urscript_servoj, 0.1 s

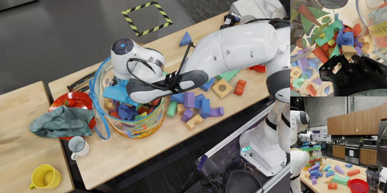R joints 39 16 0 -110 1 127 92, 475 387 160, -2 1 -100, 81 59 -1, 32. Camera 83 585 1030, 36 -26 -89, -59 -81 0
servoj([0.6821, 0.2815, -0.0059, -1.9214, 0.0150, 2.2115, 1.6067])
rq_move(163)

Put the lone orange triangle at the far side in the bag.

servoj([0.6855, 0.2881, -0.0136, -1.9174, -0.0080, 2.2163, 1.6190])
rq_move(255)
